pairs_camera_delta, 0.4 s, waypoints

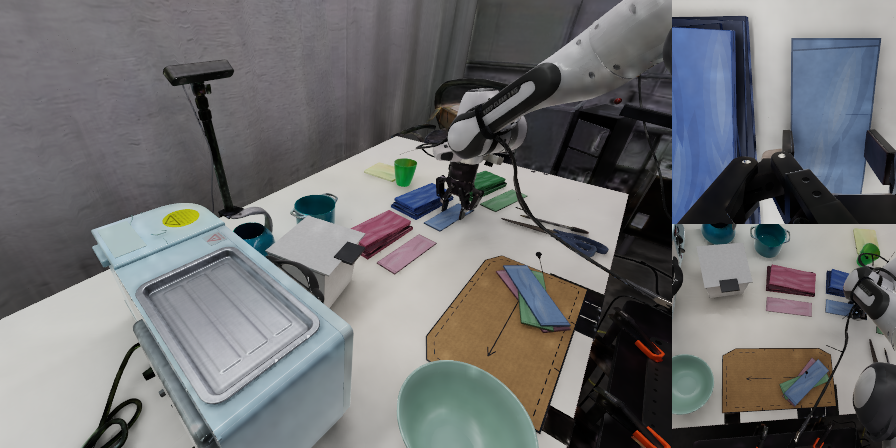R 351 -35 985, 0 84 55, 64 42 -64, 55. Camera 523, 0 -84 -55

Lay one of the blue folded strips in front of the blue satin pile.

position x=+1 y=-3 z=-3 rotation rx=+0.0 ry=+0.2 rz=-0.3 grip=+13
